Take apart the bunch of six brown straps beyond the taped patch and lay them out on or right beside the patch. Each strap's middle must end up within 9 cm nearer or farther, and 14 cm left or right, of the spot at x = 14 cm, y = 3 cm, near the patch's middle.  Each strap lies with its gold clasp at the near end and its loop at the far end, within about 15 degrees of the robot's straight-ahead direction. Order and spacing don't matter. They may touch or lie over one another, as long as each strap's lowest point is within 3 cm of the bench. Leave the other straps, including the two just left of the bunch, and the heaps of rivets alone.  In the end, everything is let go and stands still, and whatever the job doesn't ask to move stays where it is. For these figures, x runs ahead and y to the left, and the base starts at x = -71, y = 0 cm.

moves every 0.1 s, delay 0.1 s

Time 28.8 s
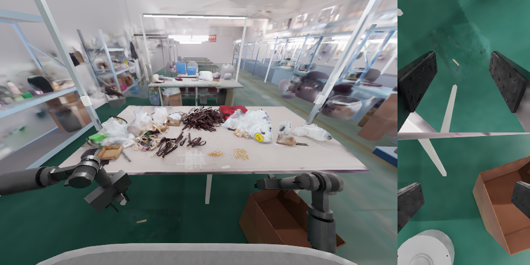C533 R598660361500586552600501499093e610651272 L404668337502600500445501417052e332590303 E500534

R497483495 L502480492500509503500
R499493500 L501493497
R499498501 L500498498
Re502503509 L500498498e499500502
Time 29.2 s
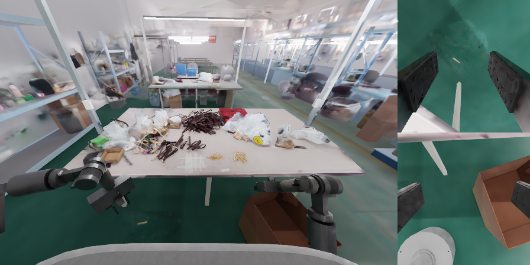C534 R600666358500586550600501499093e612655268 L408674335499600500438500422051e337597304 E500534

Re502507512 Le499502504
R499498501e501508514 Le499502505
Re501510513 Le499504505
Re500510513 Le499504505
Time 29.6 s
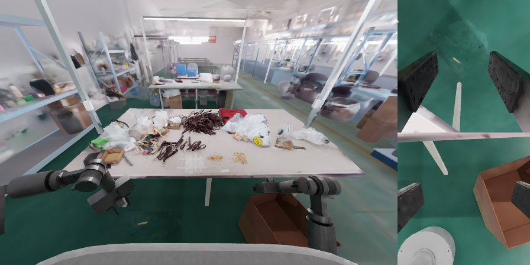C533 R595669357499587550600501501093e610657267 L404677332500600500439500421051e334599301 E500534

B505499500
B510498500
B514497500
B517495500
B518495500
B518494500
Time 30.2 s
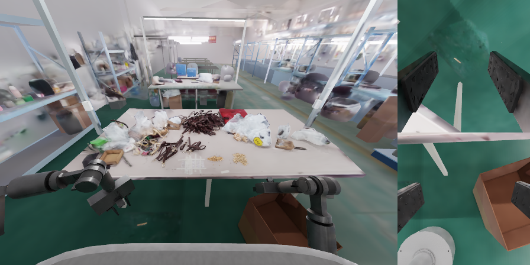C534 R596673358499587550600501501093e610661267 L405681333500600500438500421051e334604301 E500534

B518494500
B518494500
B518494500
B519495500
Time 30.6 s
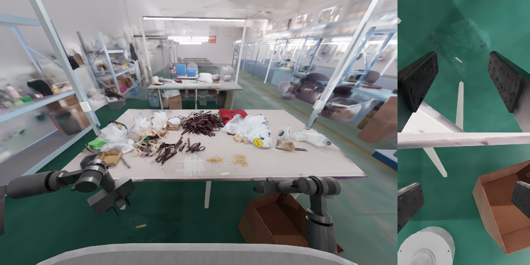C533 R597663360499586550600501500093e611651269 L406671336500600500438500421051e335594304 E500534

B519495500
B519495500
B518494500
B518494500
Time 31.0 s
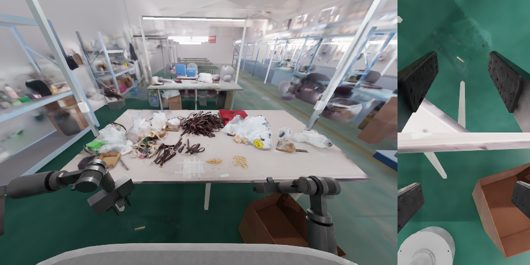C533 R596667357500586550600501499093e609654265 L405674334500600500437500422051e334597303 E500534

B518494500
B518494500
B518495500
B518495500
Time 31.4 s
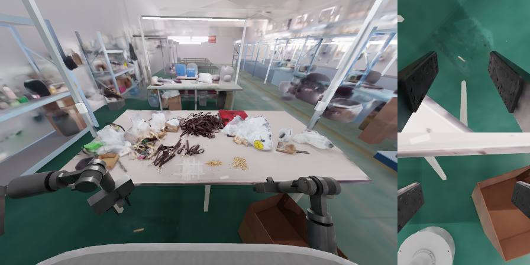C534 R595670356500586550600501499093e608658265 L404678333500600500437500422051e333601302 E500534

B518495500
B519494500
B519494500
B519494500
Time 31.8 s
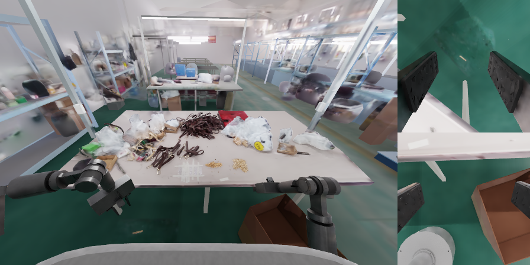C534 R595672355499586550600501501093e609659264 L404680330500600500438500421051e334602298 E500534

B518494500
B518494500
B518495500
B518495500
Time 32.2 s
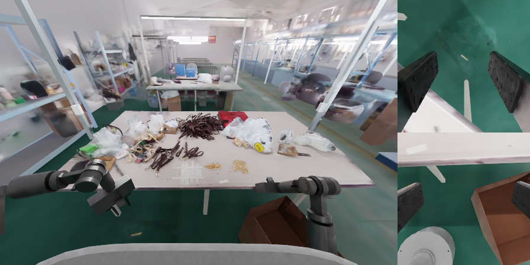C534 R594670358499586550600501501093e609658267 L404678332500600500439500421051e333601299 E500534

B518495500
B518494500
B518494500
B519494500
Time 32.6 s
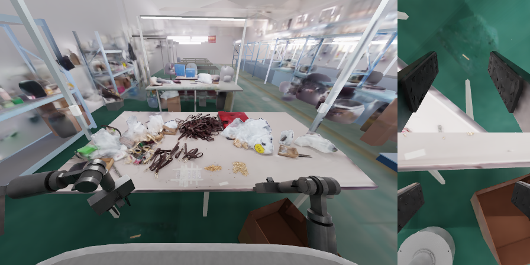C533 R593669358499586550600501500093e607657267 L402677334500600500438500422051e331600302 E500534

B519494500
B519495500
B518495500
B518495500
